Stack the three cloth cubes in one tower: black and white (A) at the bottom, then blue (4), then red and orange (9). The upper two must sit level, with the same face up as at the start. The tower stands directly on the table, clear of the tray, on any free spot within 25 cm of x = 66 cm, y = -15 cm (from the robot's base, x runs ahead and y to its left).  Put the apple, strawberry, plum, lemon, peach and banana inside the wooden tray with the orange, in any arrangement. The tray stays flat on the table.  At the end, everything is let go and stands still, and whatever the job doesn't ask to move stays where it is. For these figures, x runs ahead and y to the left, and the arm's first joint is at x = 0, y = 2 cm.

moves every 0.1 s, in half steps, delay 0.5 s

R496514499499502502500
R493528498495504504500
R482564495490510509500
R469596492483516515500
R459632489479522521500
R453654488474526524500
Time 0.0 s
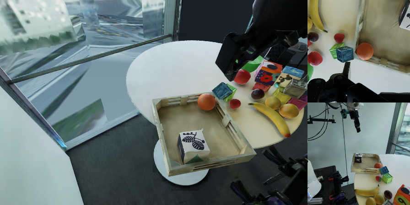C545 R549543313521593532409530470087e635462228

R451668489472528525500
R449672489472528525500
R452664491474528524500
R454658492475526522500
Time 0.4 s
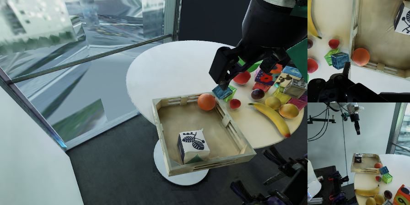C545 R546554312518595526407524474087e633462232

R460634493478522519500
R467614495482518516500
R477582498489514512500
R484558501494510508500
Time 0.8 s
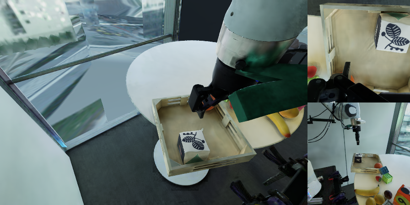C545 R539578310509599511402511483087e626462244

R490530503497506505500
R495512505
R498502509
R499498511
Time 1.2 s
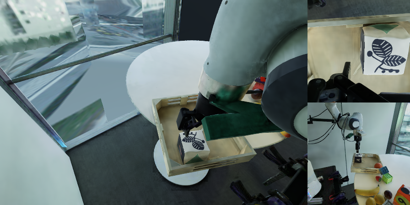C545 R535599308502600500400502491087e619464258

R499498511
R500498508
R502498506
R501498504
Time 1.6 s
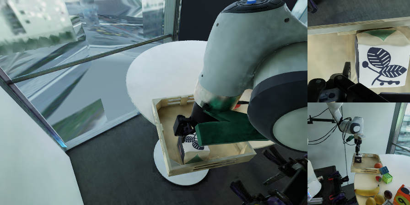C545 R534602307501600499400501492087e617465262

hold
hold
hold
hold
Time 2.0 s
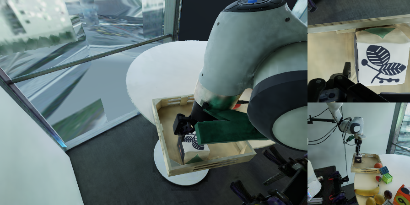C545 R534601308500600500400500494087e617465262

R497508503
R493518506
R491536507
R491552505
R490564501
R489570499
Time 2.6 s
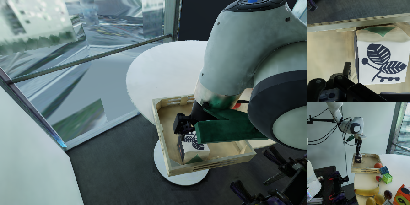C545 R534601309500600500400500493087e617465262

R489560497
R488550495
R489530497
R487516498
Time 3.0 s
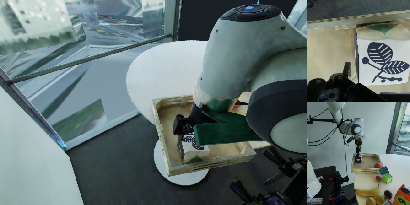C545 R534606310500600501400500493087e615467265

R487506499498498501460
R487502499500498500460
R489502499500498500460
R491504498499498498460
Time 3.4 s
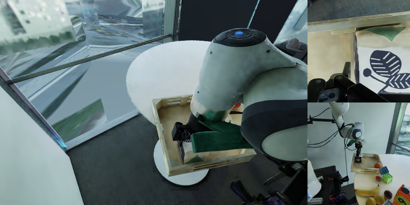C545 R534613310500600500400500494087e613469270

R493504498498500499460
R495504497498500499460
R501484498498500499460
R507464496
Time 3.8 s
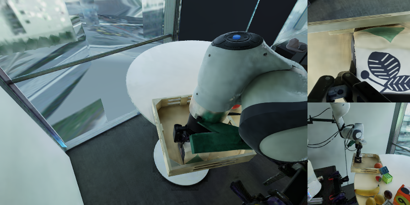C545 R533614310500600501400500493072e612470271

R519430522498498499490
R531400545499494498490
R552380587499488498490
R567376618501484498490
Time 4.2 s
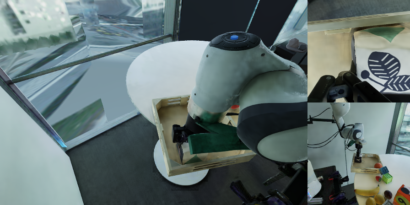C545 R532614310499600500400499493072e612469271

R576386636499482498490
R580400644498480499490
R576414645496478499490
R572424646496478499490
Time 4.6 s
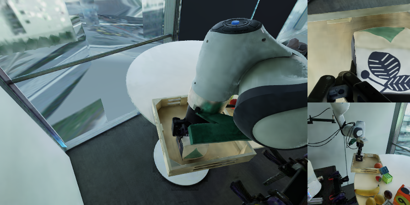C545 R534603319499600500400499491072e615468269

R569436649494478500490
R563446650494476500490
R561462657492476500490
R561474664492476500490
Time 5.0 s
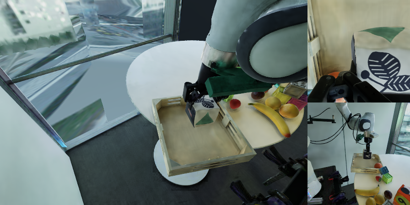C545 R544590340500600502401500483072e620466267

R561494670494474500490
R561508672494474500490
R558538667494476500490
R552560660494476500490
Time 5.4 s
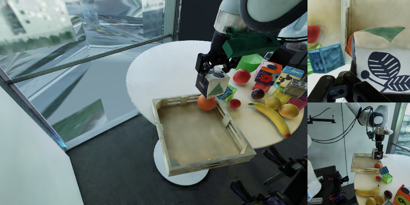C545 R555581363500600503403501474072e623468274

R540590632494480502490
R528610606494482502490
R514614571496488501490
R502608549499490502490
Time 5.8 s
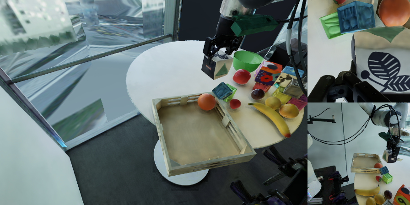C545 R567582390500600502407501463072e623477290

R495588533501492504490
R492568523501494504490
R494544516503494503490
R496526514503496503490
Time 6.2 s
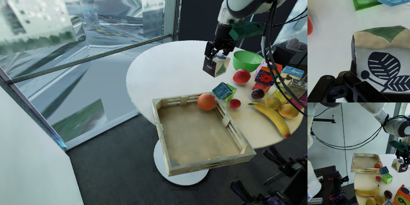C545 R573597404501600499409501458072e623487302

R496508514502496501490
R497496511
R497490511
R496490509
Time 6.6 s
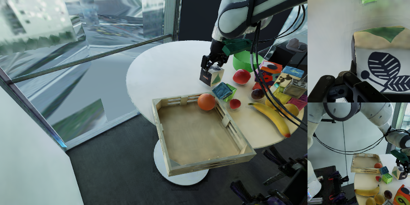C545 R573611406501600498410500457072e622495309

R498490509
R500490506
R500492506
R501494504
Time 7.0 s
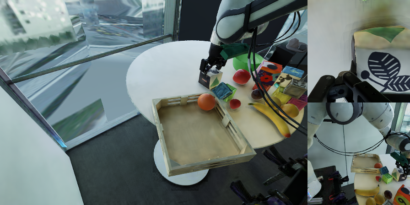C545 R573614407501600498410500457072e622497311

hold
hold
hold
hold
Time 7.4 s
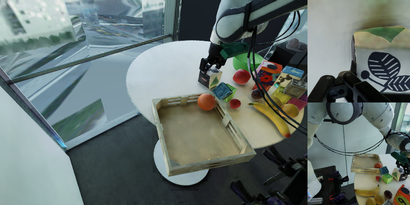C545 R573613407500600499410500456072e622497311

R499504498
R499510498
R499514498
R499518498
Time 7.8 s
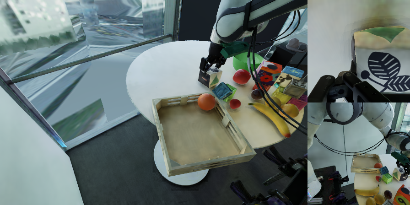C545 R573613408500600499411500455072e622497311

R499516498501500502515
R498510501502500501515
R498506501502500501515
R499504498502500501509
R501490496
R502476493
R508444492
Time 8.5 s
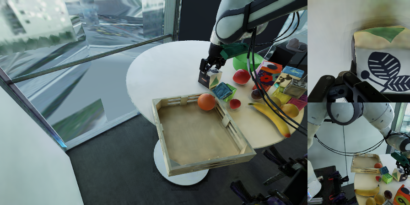C545 R573614408500600499411500455078e622498311

R514414492
R559392487498496501500
R602384479496492499500
R644392472494488500500
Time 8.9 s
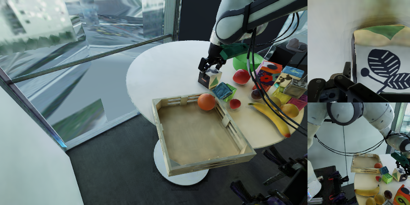C545 R572614408500600500411500455087e622497311

R665406466492486500500
R669422458492486500500
R666432455492484502500
R661442452492484502500
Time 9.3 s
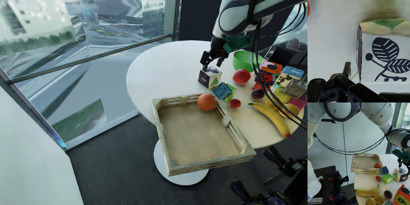C545 R577603411500600503412502453087e625492308

R659448453492484502500
R660456455492484502500
R658462457493484504500
R661472460495484504500
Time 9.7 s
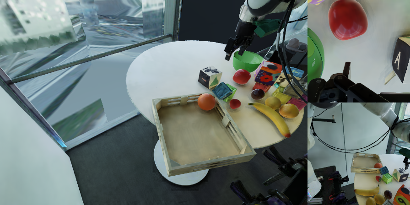C545 R604590412501600503415503447087e634484302

R662478462495482504500
R661496465495482504500
R657508468495484504500
R639538471495486504500
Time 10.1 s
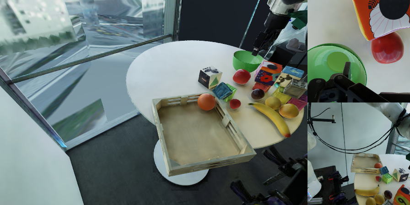C545 R633584410501600502420502440087e644479296

R622564476495486505500
R579586486497490505500
R545600496500492506500
R513586502499496504500
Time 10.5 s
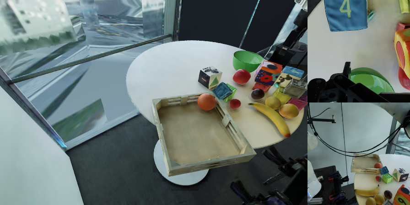C545 R661584408502600501426502433087e651478295

R497566503
R493536504
R495512504
R497500505
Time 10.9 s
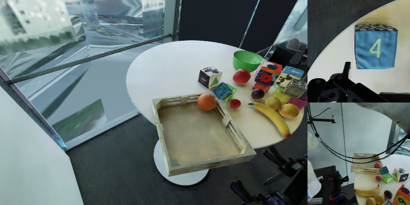C545 R675593405501600499429500429087e656481296

R497496503
R497496503
R497496503
R497496503
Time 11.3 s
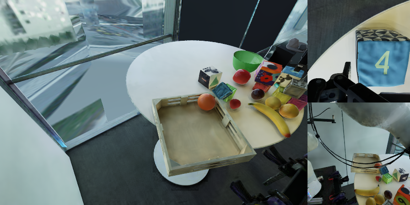C545 R675602405500600498430499429087e658484299

hold
hold
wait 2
R496508499
R491518498
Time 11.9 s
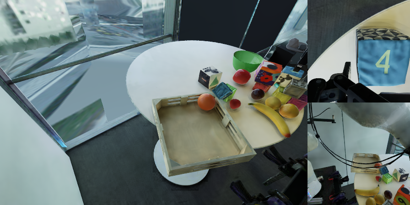C545 R675602405500600499430499429087e658484299

R490536501
R492554500
R494568502
R498576501
R500568500
R502556499
R502536499
R504522499
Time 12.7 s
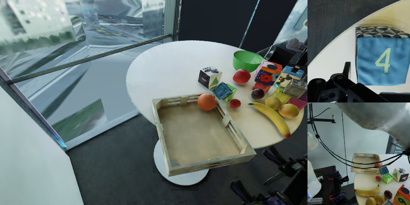C545 R674605406500600499431500428087e658486301

R504512499502504499460
R504508499502504499460
R504508499499504498460
R503510495499504498460
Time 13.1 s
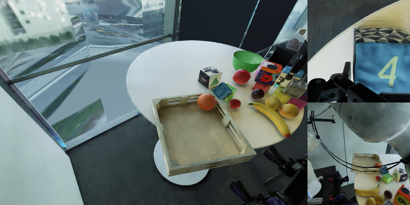C545 R673613406499600499431499427087e659489303

R503508495499502498460
R503508495500502500460
R502490493498502501460
R501470489
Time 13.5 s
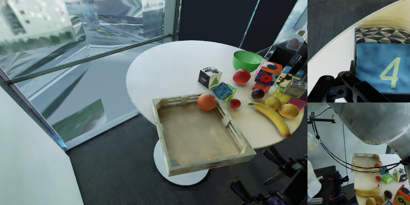C545 R673614406499600500431500427071e659489304

R499428490
R497386490
R487340489
R476310488
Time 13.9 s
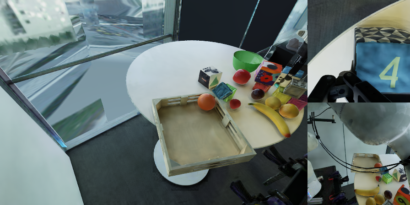C545 R674614406500600500430500428071e659489303

R445302489497504503490
R420308487497506505490
R384336487497510505490
R359362488496512507490
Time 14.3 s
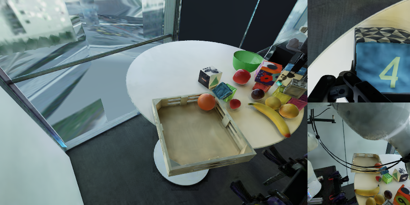C545 R675605407501600501430502428071e658485300

R337398488496514507490
R325424491495516505490
R319452491495516505490
R317470492495516505490
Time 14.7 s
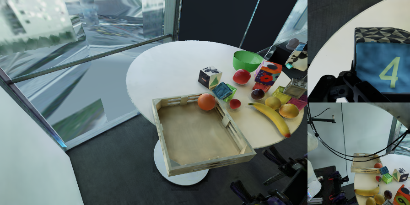C545 R665576407503600502428503431071e651477292

R319490493495516505490
R324502494495518504490
R329516497495518504490
R330530502494516502490
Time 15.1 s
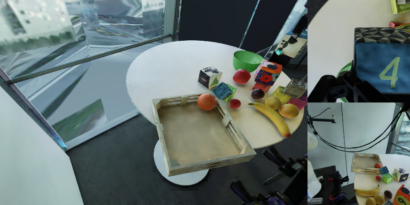C545 R643567407502600502423503436071e645474289

R336542509496516501490
R338552515496516501490
R352556519499514502490
R365558522499512502490
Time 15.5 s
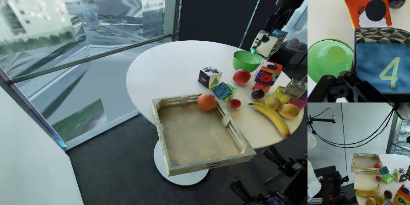C545 R615568406501600502418501443071e638474290

R388558523499510504490
R407556524499510504490
R436554522499508504490
R458550520
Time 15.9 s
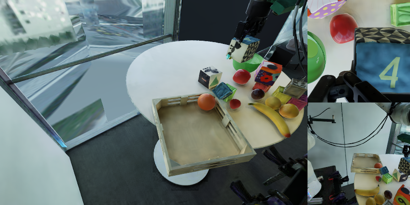C545 R591576404501600500413501450071e632478295

R476538519
R488526518
R492510517
R494498514
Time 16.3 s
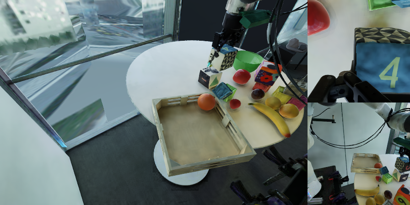C545 R575587405501600499411500455071e626485302

R493490512
R493488512
R493488510
R493490510
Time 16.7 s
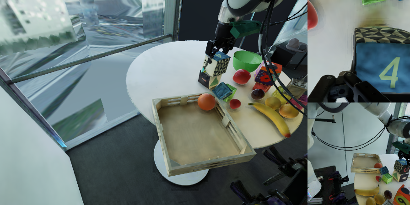C545 R574593406500600499411500455071e625488304

R494492508
R495496504
hold
hold
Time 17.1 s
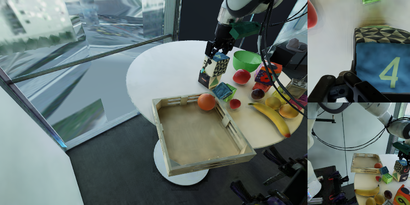C545 R574593406500600499410500455071e625488305

R503500495
R503498495
R503498495
R501498496
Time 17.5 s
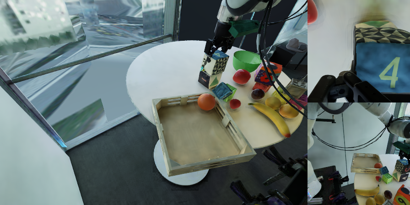C545 R573592408499600501410499456071e625489305

hold
hold
hold
R498502501
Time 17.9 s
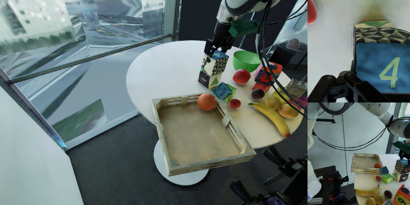C545 R573592408500600500410499456071e625489305

R497508503
R497510505
R497514505
R497512505
R497510505
R497506505502500499517
R498502507502500499517
R498500507502500499517
